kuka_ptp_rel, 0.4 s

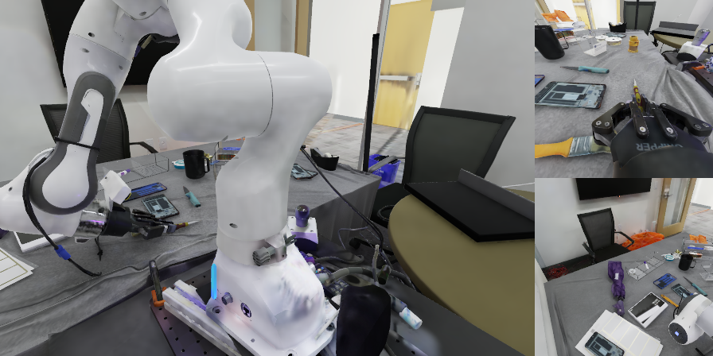R joints -6 48 37 -130 -71 90 0, 351 29 22, 0 -88 -47, -100 0 0, 18. Camera -315 224 433, 72 -58 -38, -63 -78 0

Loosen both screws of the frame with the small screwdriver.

PTP_REL {A1 0.29, A2 -0.08, A3 -0.27, A4 0.09, A5 0.13, A6 0.18, A7 -0.08}
GRIP(0.0)
